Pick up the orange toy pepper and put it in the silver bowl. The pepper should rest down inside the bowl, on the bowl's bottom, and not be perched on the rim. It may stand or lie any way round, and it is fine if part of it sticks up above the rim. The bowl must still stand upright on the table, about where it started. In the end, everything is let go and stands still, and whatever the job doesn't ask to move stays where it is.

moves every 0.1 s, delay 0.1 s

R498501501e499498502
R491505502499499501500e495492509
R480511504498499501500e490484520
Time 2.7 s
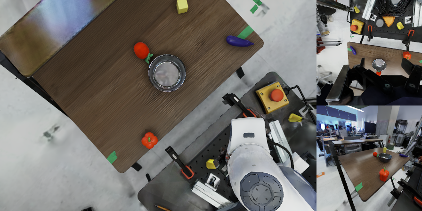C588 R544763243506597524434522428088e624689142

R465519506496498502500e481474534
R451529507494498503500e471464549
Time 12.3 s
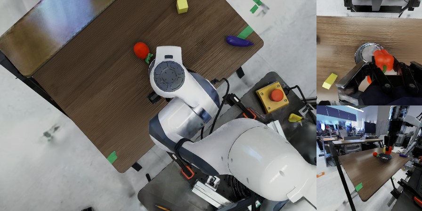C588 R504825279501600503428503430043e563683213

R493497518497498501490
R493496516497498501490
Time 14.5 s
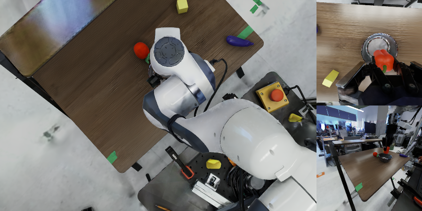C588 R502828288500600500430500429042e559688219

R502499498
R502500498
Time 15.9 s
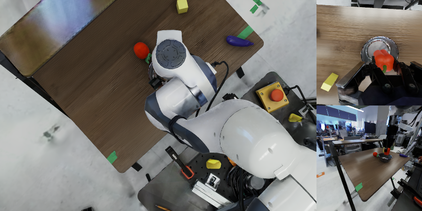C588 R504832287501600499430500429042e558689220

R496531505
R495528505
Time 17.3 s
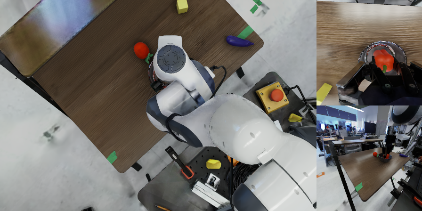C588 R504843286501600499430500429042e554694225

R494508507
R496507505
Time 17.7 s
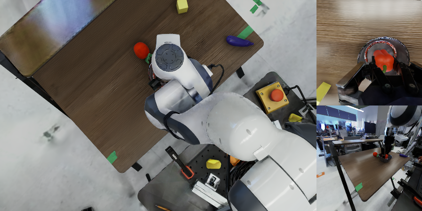C588 R503845288500600500430500429042e553696226

hold
R501500498
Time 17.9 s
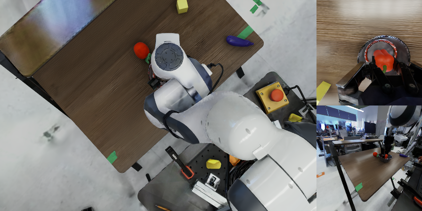C588 R503845288500600500430500429042e553696226

R501500498
R501500498
R501500498
R501500498
R501500498
R501500498
R501500498
R501500498500500500517
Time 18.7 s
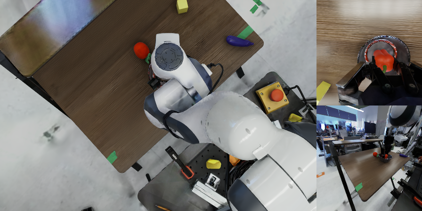C588 R503845288500600500430500429042e553696226

R501500498500500500517
R501500498500500500517
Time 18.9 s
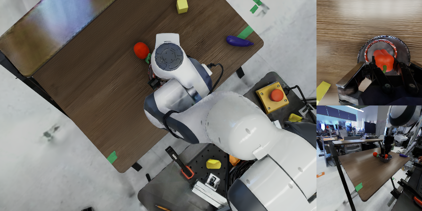C588 R503846288500600500430500429049e553696226

R501500499500501500511
R500498501
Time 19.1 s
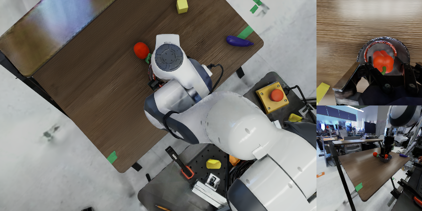C588 R503846287501600499430500429059e553696226

R500497502
R500497502
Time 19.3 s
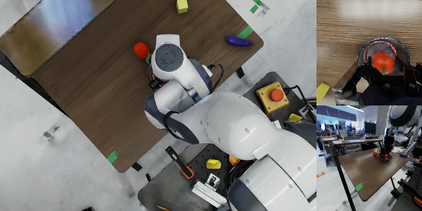C588 R503846287500600500430500429059e553696226

R500497502
R500498501
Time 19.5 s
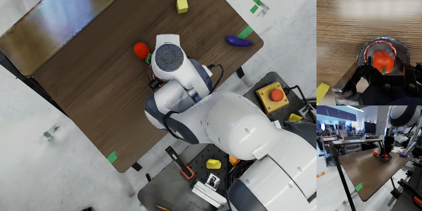C588 R503846288500600500430500429059e553696226

R501498501
R501498501
R501498501
R500486501
R500474500
R501454500
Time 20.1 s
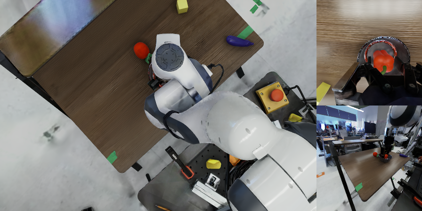C588 R502844289499600501430500429059e554695225

R503440497
R505436495499500498528
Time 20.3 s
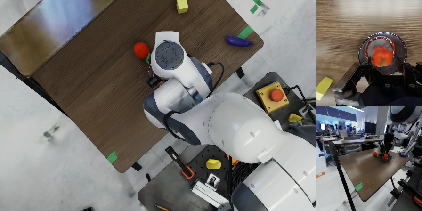C588 R501837290498600501429500429059e556692223

R507438493499500498528
R509458491499500498524
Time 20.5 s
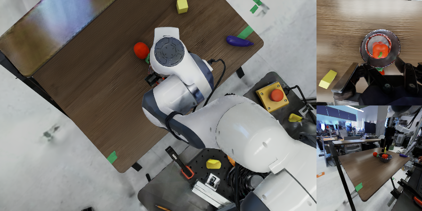C588 R500827290498600501429499429072e559688219

R510478491499499497515
R510494491499499497506
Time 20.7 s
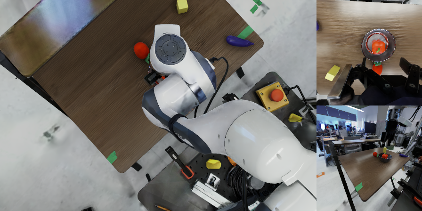C588 R501821290497600501429499429088e562685217

R509502493499499496500
R508503494499499496500
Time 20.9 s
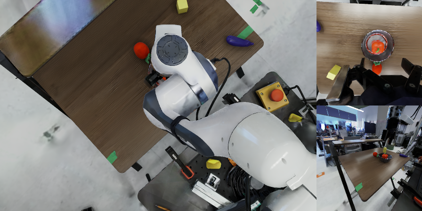C588 R501821289497600501429499429088e562685216

R506502496499499497500
R504501497
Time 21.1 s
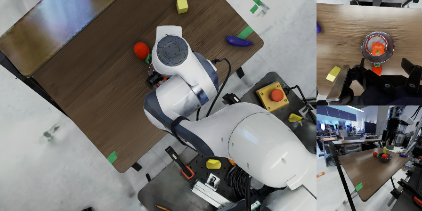C588 R502822288498600500430499429088e562685216

R503500499
hold
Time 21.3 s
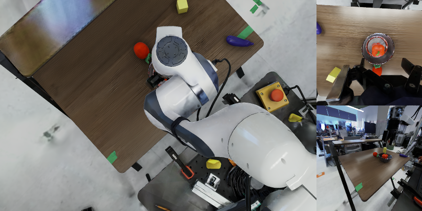C588 R503822288499600500430500429088e562685216

hold
hold
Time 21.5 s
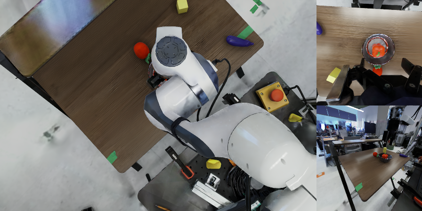C588 R503822288500600500430500429088e562685216

hold
hold
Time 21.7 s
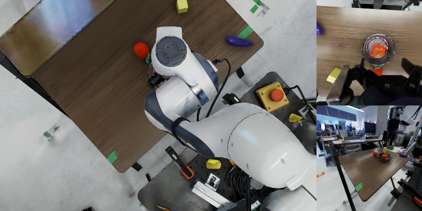C588 R503822288500600500430500429088e562685216

hold
hold
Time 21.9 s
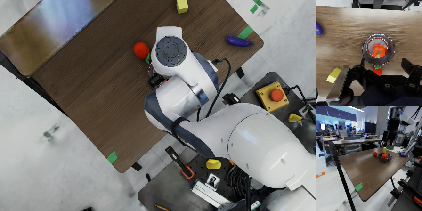C588 R503822288500600500430500429088e562685216

hold
hold
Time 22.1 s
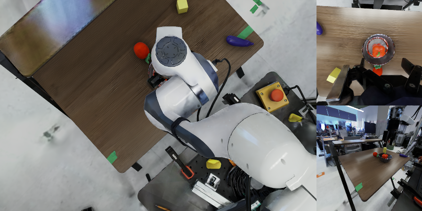C588 R503822288500600500430500429088e562685216

hold
hold
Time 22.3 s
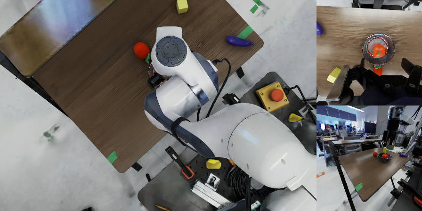C588 R503822288500600500430500429088e562685216

hold
hold
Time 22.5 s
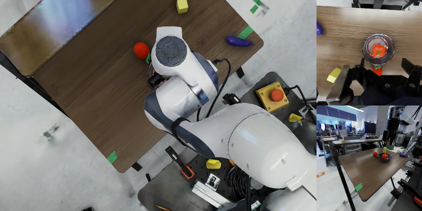C588 R503822288500600500430500429088e562685216

hold
hold
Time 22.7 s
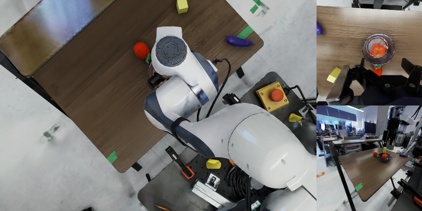C588 R503822288500600500430500429088e562685216

done
